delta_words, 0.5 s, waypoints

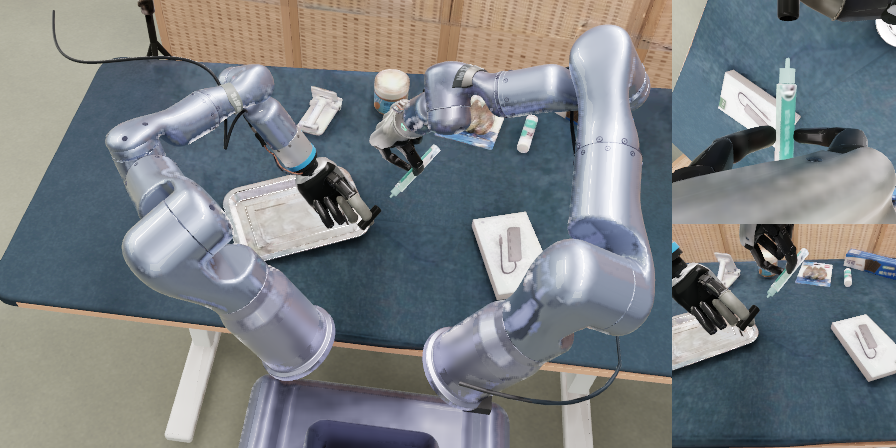R 131 954 869, 46 87 -19, -50 43 75, 14, tips 16 98 103, 5 114 138, -6 84 88, -24 75 84, -40 78 72. L 54 993 795, 71 7 -70, 21 93 31, 14, tips -17 96 108, -5 113 140, 6 79 94, 21 77 75, 36 81 62. Camera 1137, 0 78 62, 100 0 0

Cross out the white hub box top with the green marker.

R left 5 near 2 tipaway 0 close 14i500500500 L right 6 up 4 away 5 tipaway 0 close 14t500500500i500500500
